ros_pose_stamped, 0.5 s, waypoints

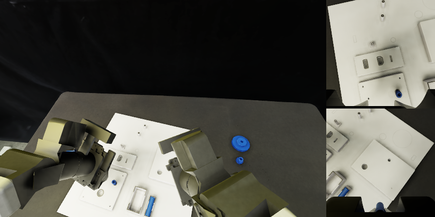R 308 -63 102, 42 23 -88, 47 -88 -1, 14. L 328 194 71, 42 -16 -89, -39 -92 -2, 46. Camera 198 -25 569, 62 9 -78, 10 -99 -3
right_pose: {position: {x: 0.3079, y: -0.0632, z: 0.1018}, orientation: {x: -0.940, y: -0.233, z: -0.240, w: 0.065}}
right_gripper: {position: 0.0137}
left_pose: {position: {x: 0.3278, y: 0.1944, z: 0.0714}, orientation: {x: 0.952, y: -0.196, z: 0.230, w: 0.039}}
left_gripper: {position: 0.0462}

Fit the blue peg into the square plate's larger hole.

right_pose: {position: {x: 0.2929, y: 0.1384, z: 0.1016}, orientation: {x: -0.880, y: -0.426, z: -0.189, w: 0.088}}
right_gripper: {position: 0.0000}
left_pose: {position: {x: 0.3953, y: 0.3530, z: 0.0682}, orientation: {x: 0.893, y: -0.360, z: 0.250, w: 0.103}}
left_gripper: {position: 0.0458}
